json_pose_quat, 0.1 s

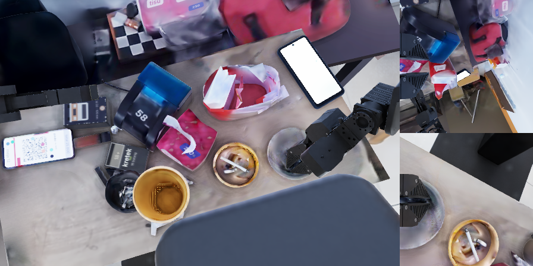R 193 -201 26, -15 33 -93, 91 41 0, 7. L 403 156 201, 6 -87 -48, -39 -46 79, 20. Camera 126 32 862, 22 -7 -97, -28 -96 0
{"right": {"position": [0.193, -0.201, 0.026], "rotation": [0.155, -0.536, -0.824, -0.099], "gripper": 0.007}, "left": {"position": [0.403, 0.156, 0.201], "rotation": [0.493, 0.846, -0.159, 0.127], "gripper": 0.020}}

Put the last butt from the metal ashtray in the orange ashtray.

{"right": {"position": [0.197, -0.191, 0.046], "rotation": [0.156, -0.555, -0.810, -0.110], "gripper": 0.003}}
